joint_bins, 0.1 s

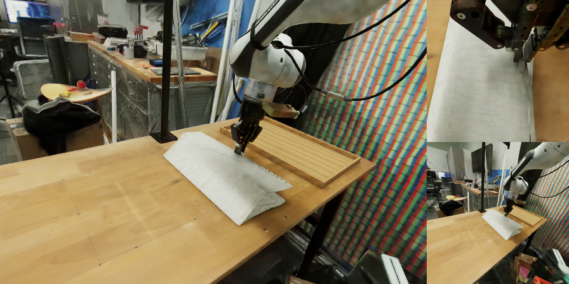R joints -4 26 -13 -109 22 130 -34, 602 -133 68, 1 20 -98, 6 -98 -20, 9. Camera 144 380 419, 68 -59 -44, -61 -78 11

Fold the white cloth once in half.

130 129 127 127 126 132 129 0
